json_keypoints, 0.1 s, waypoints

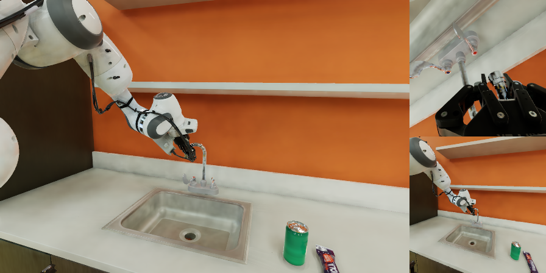R 790 -62 281, 57 -11 -82, 54 80 26, 37. Camera -90 -372 538, 95 26 -16, 27 -96 3
{"arm": {"points": [722.0, -48.3, 379.4, 774.8, -84.2, 274.0, 805.2, -38.9, 288.9]}}

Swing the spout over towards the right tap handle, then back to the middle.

{"arm": {"points": [682.7, -71.3, 380.2, 740.8, -107.6, 277.7, 763.2, -56.4, 288.0]}}
